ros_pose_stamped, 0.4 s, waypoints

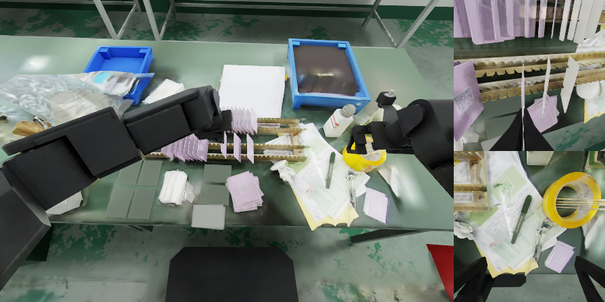R 479 -344 171, 17 0 -99, 0 -100 0, 99. L 546 39 109, -2 -27 -96, -2 -96 27, 1. Base. Camera 217 24 618, 50 0 -87, 0 -100 0
right_pose: {position: {x: 0.4791, y: -0.3435, z: 0.1709}, orientation: {x: 0.996, y: 0.000, z: 0.085, w: 0.002}}
right_gripper: {position: 0.0994}
left_pose: {position: {x: 0.5465, y: 0.0385, z: 0.1091}, orientation: {x: 0.991, y: -0.009, z: -0.008, w: 0.134}}
left_gripper: {position: 0.0006}
base: {forward: 0.0000, left: 0.0000, turn_left: 0.000}

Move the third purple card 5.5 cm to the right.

left_pose: {position: {x: 0.5514, y: 0.0351, z: 0.1049}, orientation: {x: 0.991, y: -0.009, z: -0.003, w: 0.134}}
left_gripper: {position: 0.0000}
